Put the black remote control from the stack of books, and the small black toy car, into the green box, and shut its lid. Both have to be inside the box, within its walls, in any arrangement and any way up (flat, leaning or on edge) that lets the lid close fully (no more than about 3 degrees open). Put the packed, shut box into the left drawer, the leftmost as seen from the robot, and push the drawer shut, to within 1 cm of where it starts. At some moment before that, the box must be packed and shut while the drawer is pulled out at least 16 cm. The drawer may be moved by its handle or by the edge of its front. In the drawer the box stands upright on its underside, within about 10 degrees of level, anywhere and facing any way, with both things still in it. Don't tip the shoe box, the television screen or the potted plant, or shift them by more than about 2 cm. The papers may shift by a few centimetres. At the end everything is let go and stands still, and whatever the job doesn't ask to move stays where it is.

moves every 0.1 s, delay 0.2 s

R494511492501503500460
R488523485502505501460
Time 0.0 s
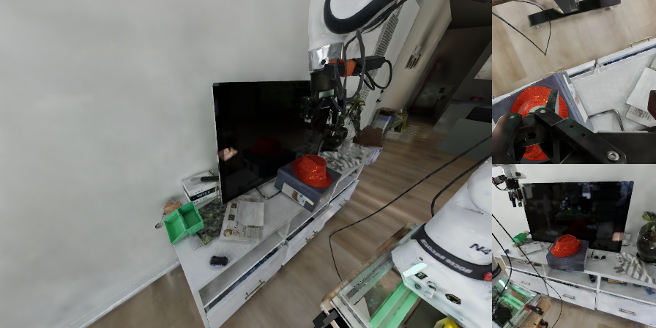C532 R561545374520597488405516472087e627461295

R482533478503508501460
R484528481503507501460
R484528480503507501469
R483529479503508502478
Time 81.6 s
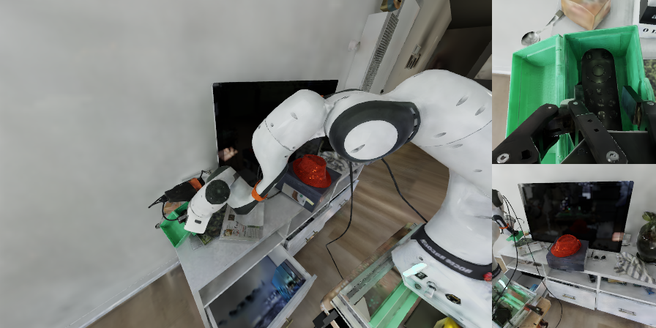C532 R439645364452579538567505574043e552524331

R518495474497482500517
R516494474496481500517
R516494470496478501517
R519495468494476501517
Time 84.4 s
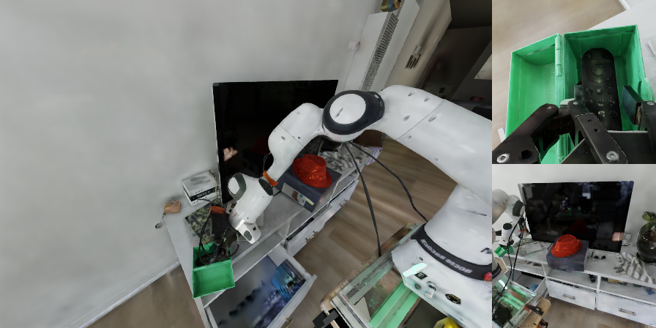C532 R468658328446581476479514597043e566532359

R493504502498498502500e503514505
R495503503
R497503504
R498502503
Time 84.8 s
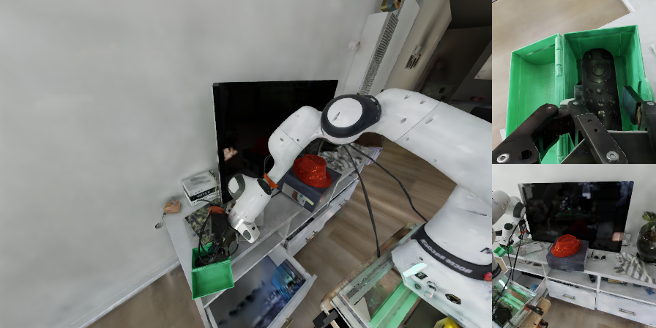C532 R467658328446580474476516596042e566535360

R498500501
hold
hold
hold
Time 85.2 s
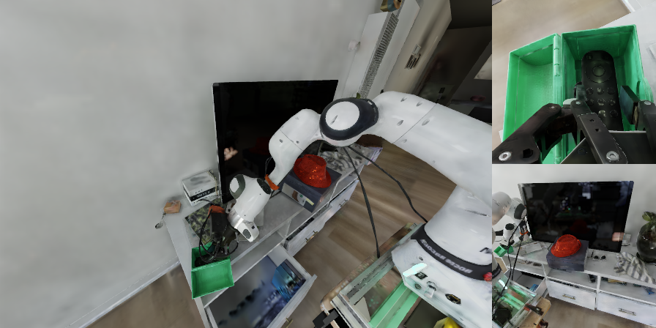C532 R466658329445579473476517596039e567537361

hold
hold
hold
hold
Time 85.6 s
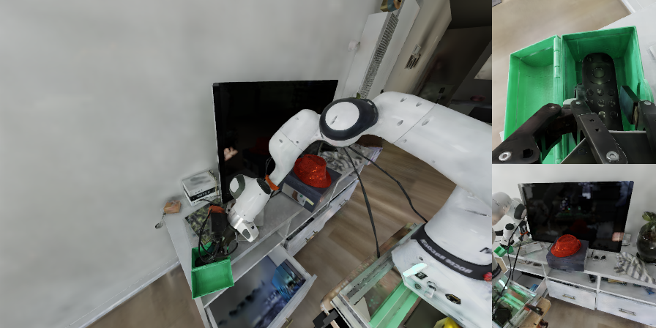C532 R466658328445579472476517596039e567537361

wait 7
R502500500
R502500500
R502500500
R502500500
R502500500
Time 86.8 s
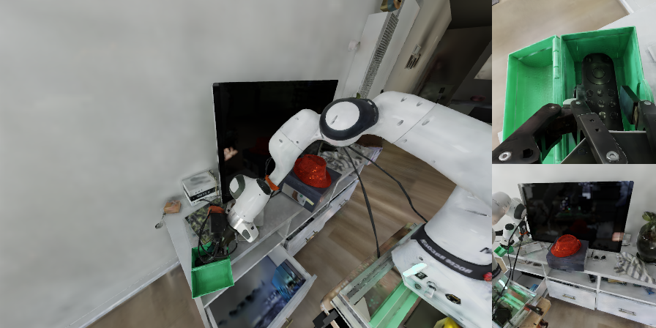C532 R465659329445579473476516596039e567537361

R502500500
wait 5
R500488501
R500477501
R500466501501506500500
R499458500503511500500
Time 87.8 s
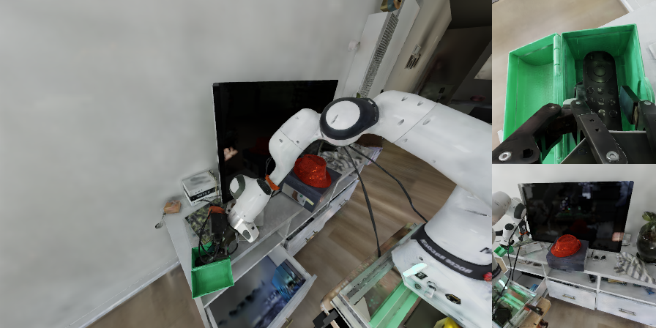C532 R466658329446580474476515596039e567535360

R500458497505517501500
R503459493506521501500e518443500
R508467486507523501500
R513476481507524501500
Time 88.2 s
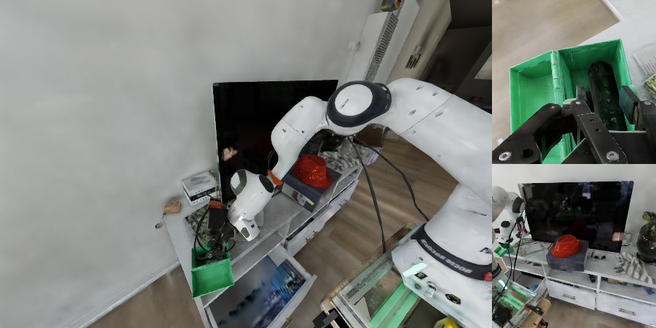C532 R465651330443580483487512599039e568526360

R516484476507524501461
R515487473506524502461
R513488472506525503464
R510488471507525504473
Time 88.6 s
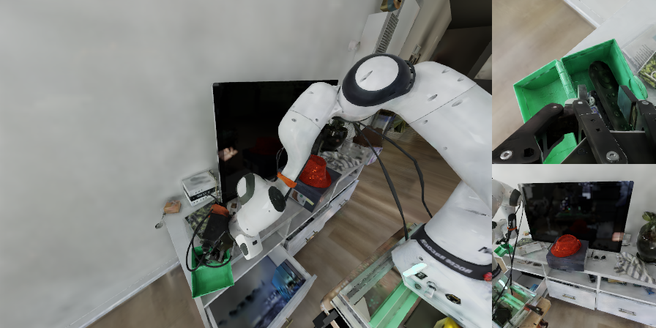C532 R468647325442581505512503599032e570515357

R506488470507524504482
R504488469507524505491
R502490468506524505500
R501492467506524506500
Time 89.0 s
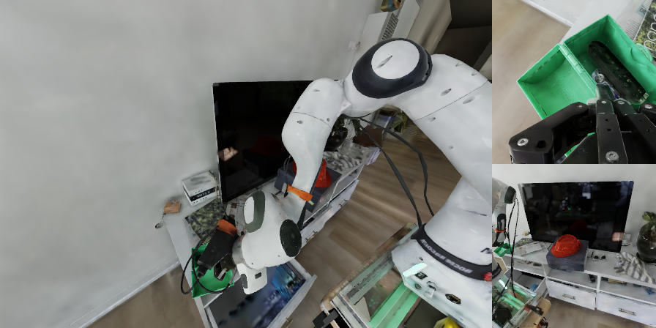C532 R474648319446580527536493593000e567510351

R500496464506524506500
R499501462505524506500
R499507459504524506500
R497514458503524505500
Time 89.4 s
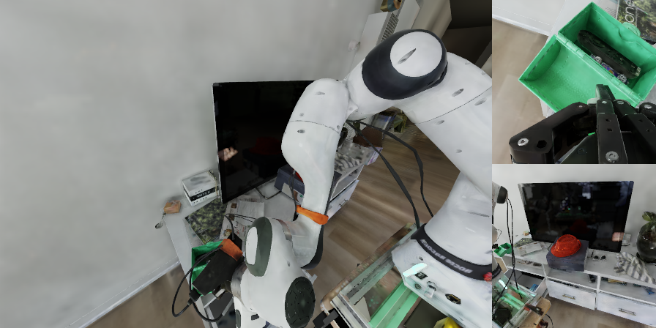C532 R479647312454575548558485580000e561510340

R494518459503524505500
R492519462502522504500e476543462
R491519466501519504500
R488516474499514504500
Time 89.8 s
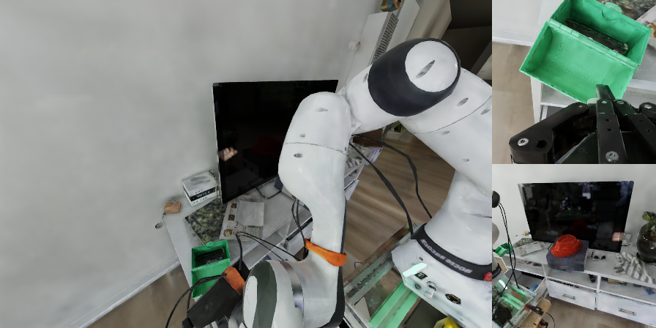C532 R483649303464568564575480563000e554515328

R488514479498512504500
R489513482498511503500
R489512483498511503500
R490511480499510503500
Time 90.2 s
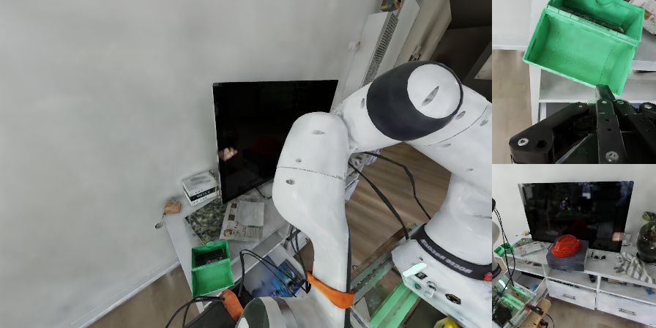C532 R485652298471565570582479553000e551522321

R490511479499510503500
R491511478499509503500
R491511479499509503500
R490510482498507503500
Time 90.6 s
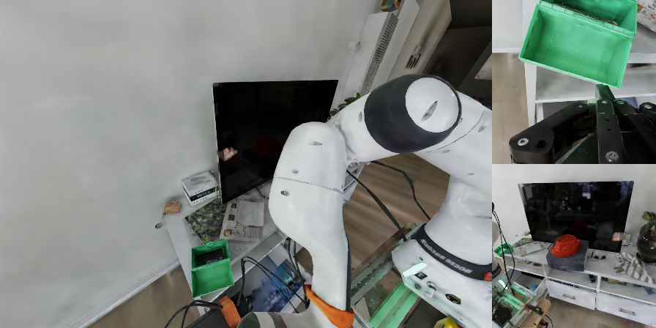C532 R485653296477564573586478546000e549526317

R489508485497506503500
R489507487497505503500
R489506489497504503500
R490505489497504503500
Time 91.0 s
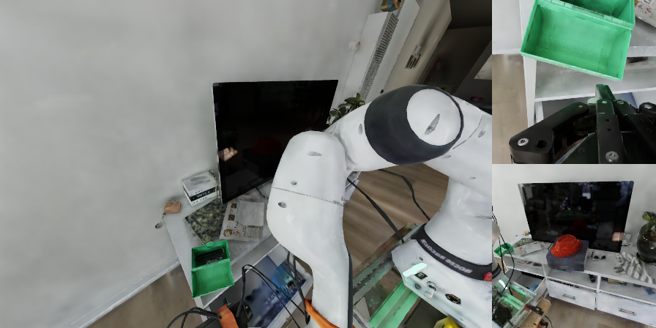C532 R486654294479563575588478543000e548528314

R490505488497503503500
R491505489497503502500
R493503491498502502500
R495502495
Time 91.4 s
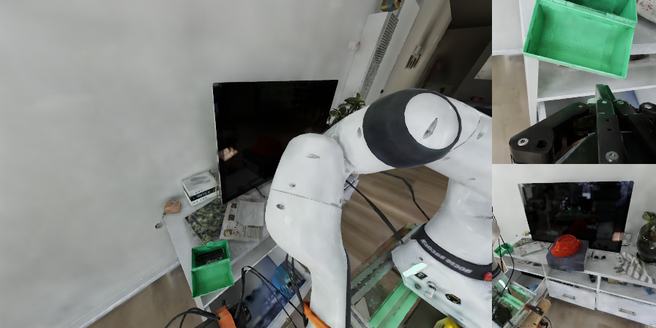C532 R485655293480563575589480541000e548530314

R497500499
hold
R499499501
R500498501
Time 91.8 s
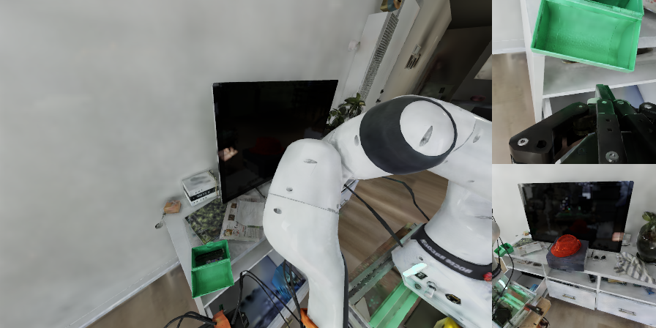C532 R483656291481564574590481540000e548532313

hold
hold
hold
hold
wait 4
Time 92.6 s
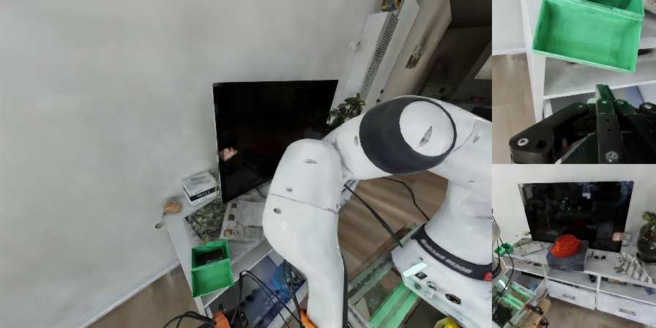C532 R483656291480564574590482540000e548532313

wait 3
R500499501
R500513504505502506500
R500527506509504512500
R501529504509504510500
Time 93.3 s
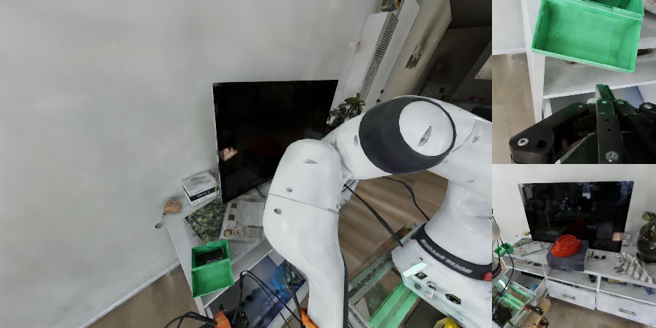C532 R483656291480564574590482540000e548533313

R500540502512505512500
R497545502514506515500
R494537501511506512500
R493538505511506512500
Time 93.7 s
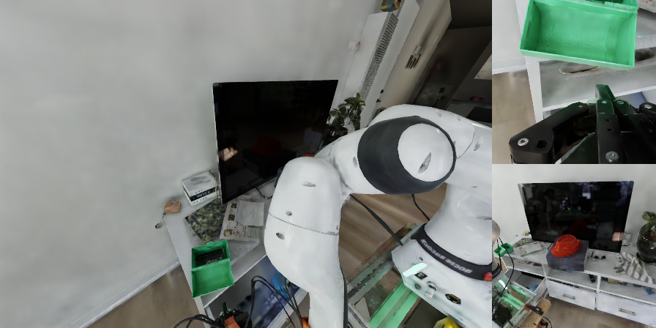C532 R485662294476554580593489536000e547538308

R491538511512507513500e510554458
R487530524509505510500e508541471
R485523531507504507500
R485516535503503503500
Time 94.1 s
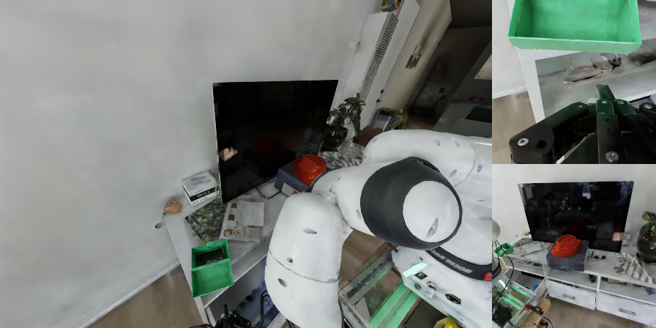C532 R484671297473542586595497531000e548550300

R482511537
R481510538
R482510539e499500509
R486509527e500500503
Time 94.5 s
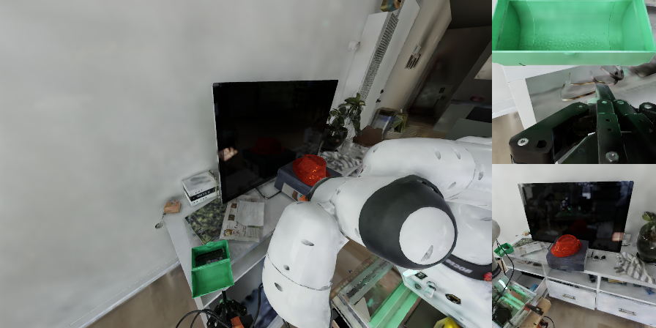C532 R481674308474536589596500528000e548554299

R490506513
R494497499
R496490491497499498500
R499485487496500498500
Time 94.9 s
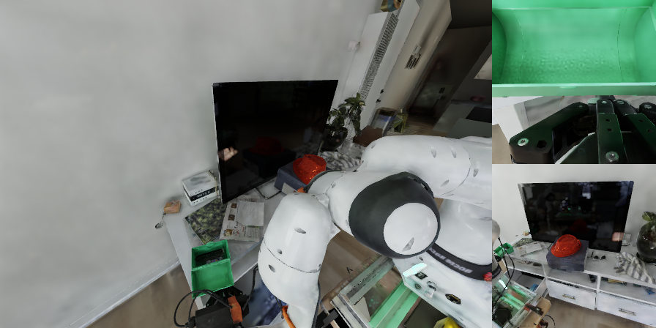C532 R479676317474536589596501528000e548554303

R502482484495500497500
R505480482495500497500
R506479483494500496500
R507477485494500496500
